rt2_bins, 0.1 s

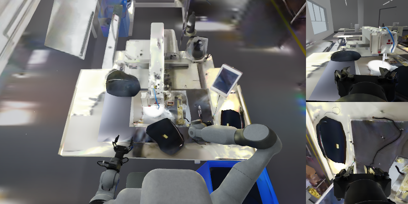R 544 -351 138, 47 -44 -76, 3 87 -48, 34. L 414 205 210, 95 -15 -27, -16 -99 0, 89. Camera 48 6 1350, 48 2 -88, 2 -100 -1

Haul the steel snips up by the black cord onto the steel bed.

0 127 128 129 128 128 128 149 128 128 128 128 128 128 0
